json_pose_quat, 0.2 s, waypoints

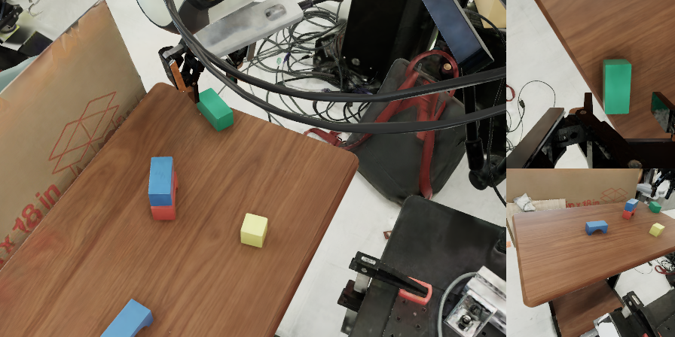R 647 -237 63, 0 0 -100, 47 88 0, 60. Camera 299 291 707, 28 -53 -80, -88 -47 0
{"arm": {"position": [0.647, -0.237, 0.063], "rotation": [0.002, -0.241, -0.971, 0.000], "gripper": 0.060}}

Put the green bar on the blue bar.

{"arm": {"position": [0.646, -0.236, 0.053], "rotation": [0.001, -0.240, -0.971, 0.000]}}
